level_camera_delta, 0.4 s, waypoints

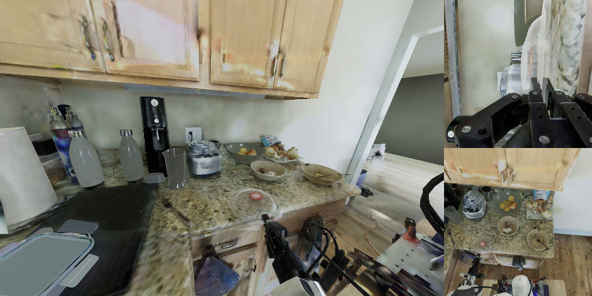R 164 362 329, -14 -8 99, 0 100 8, 9. Camera 392, 1 31 95, 100 -4 0

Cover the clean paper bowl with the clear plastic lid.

R504413508512502503491
